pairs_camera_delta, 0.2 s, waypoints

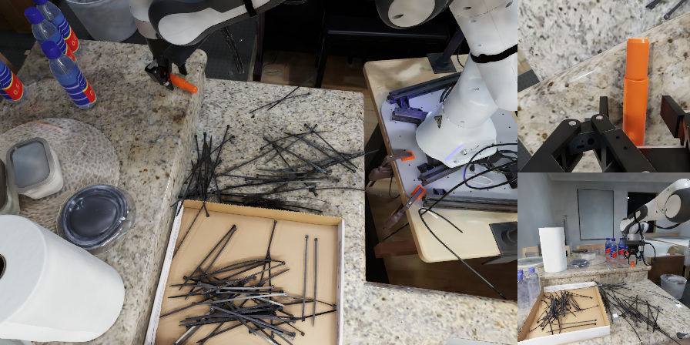R -216 -245 919, 2 46 89, -52 76 -38, 53. Camera 841, -1 -45 -89

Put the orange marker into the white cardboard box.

position x=-9 y=+1 z=+5 rotation rx=+0.1 ry=-0.4 rz=+0.2 grip=-53
